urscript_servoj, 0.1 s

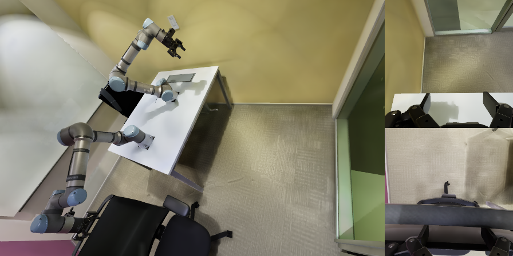R joints -150 -117 -74 -79 90 117, 214 -934 198, -1 1 -100, -4 100 1, 87. L joints -44 -53 -110 -85 70 42, 373 344 425, 49 2 -87, 1 -100 -1, 87. Camera 1159 -544 970, -56 37 -74, 82 38 -42
servoj([-2.6240, -2.0386, -1.2984, -1.3809, 1.5680, 2.0365]) # right
rq_move(2) # right
servoj([-0.7616, -0.9193, -1.9215, -1.4869, 1.2233, 0.7264]) # left
rq_move(0) # left

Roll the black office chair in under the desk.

servoj([-2.5920, -2.0544, -1.2747, -1.3879, 1.5766, 2.0360]) # right
rq_move(0) # right
